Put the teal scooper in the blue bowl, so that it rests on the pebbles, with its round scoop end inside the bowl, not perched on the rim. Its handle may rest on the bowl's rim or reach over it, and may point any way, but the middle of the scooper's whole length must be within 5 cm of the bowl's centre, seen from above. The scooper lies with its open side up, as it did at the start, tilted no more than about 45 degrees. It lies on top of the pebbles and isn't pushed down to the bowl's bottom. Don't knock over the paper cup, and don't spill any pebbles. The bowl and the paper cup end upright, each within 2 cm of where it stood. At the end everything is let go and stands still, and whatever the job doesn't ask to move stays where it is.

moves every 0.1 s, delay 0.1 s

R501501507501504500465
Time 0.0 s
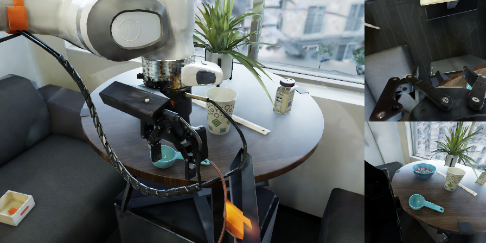C532 R495601361502599485429512570088e391524310

R502501513502508500465
R504501524503514499469
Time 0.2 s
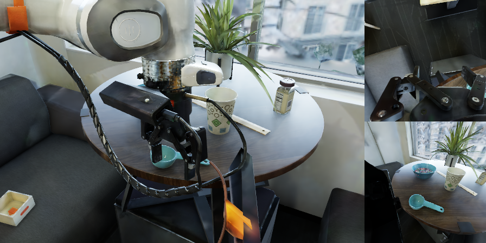C532 R495601361502599485430512571080e391524310

R506500535504518499479
R508498543505522499489
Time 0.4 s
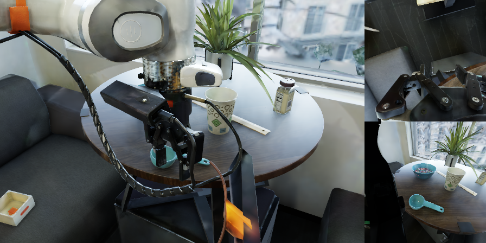C532 R495601364501599486435511575060e392524311

R509496547506524499500
R511496548506525499500
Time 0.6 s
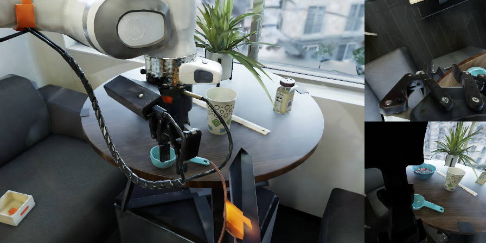C532 R495601369501599488443510582053e394524313

R511496548506526499500
R511499547506525499500
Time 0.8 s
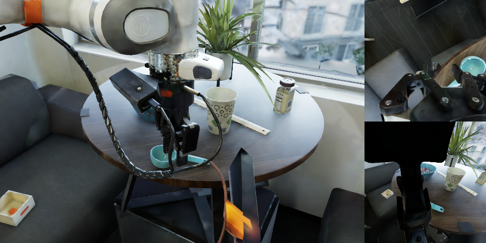C532 R496601375500600491453508588053e396524316

R510501544506523500500
R509501536505519500500
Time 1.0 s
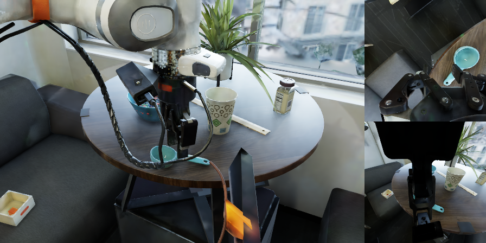C532 R497601381500600493464506593053e399524318

R508503529504516500500
R507504525504514500500
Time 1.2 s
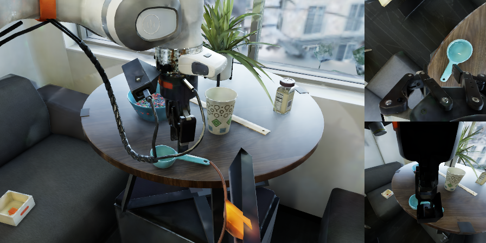C532 R498602386500600495473505596053e401524320

R506505522504513500500
R504504520503511500500
